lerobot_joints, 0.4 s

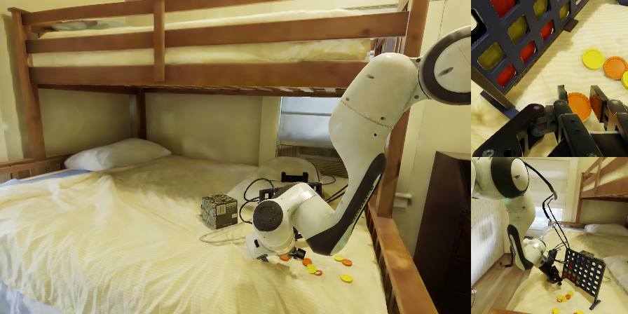R joints 14 35 -7 -118 -75 136 -30, 597 -52 33, 27 -68 -69, -95 -29 -8, 30. Camera 192 595 505, 70 -69 -21, -69 -72 4
{"j1.pos": 14.1, "j2.pos": 34.7, "j3.pos": -7.0, "j4.pos": -118.2, "j5.pos": -74.9, "j6.pos": 136.2, "j7.pos": -30.1, "grip.pos": 34}

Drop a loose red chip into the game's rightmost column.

{"j1.pos": 9.1, "j2.pos": 22.0, "j3.pos": -6.9, "j4.pos": -125.4, "j5.pos": -64.9, "j6.pos": 140.3, "j7.pos": -23.6, "grip.pos": 0}
